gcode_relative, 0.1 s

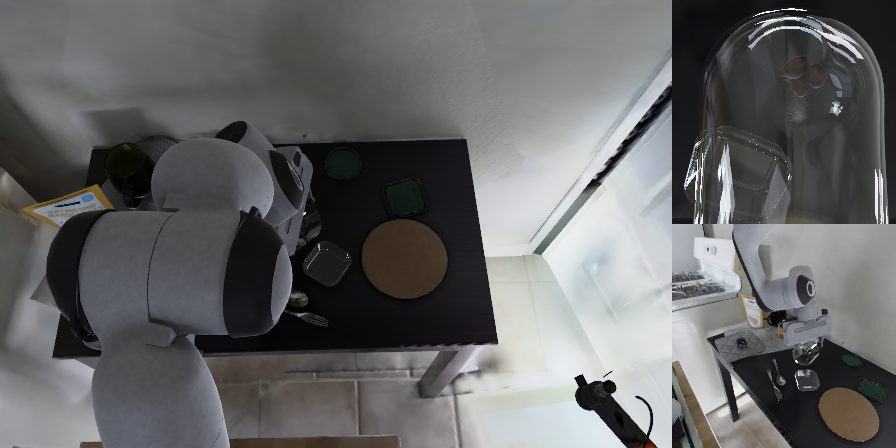R 511 -103 123, -7 -38 -92, 99 -17 -1, 73. Camera 13 -170 1126, 44 0 -90, 0 -100 0

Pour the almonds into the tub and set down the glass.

G91 G1 X-8.0 Y-1.7 Z-0.5 A4.0 B-0.7 C-0.1 S62.6
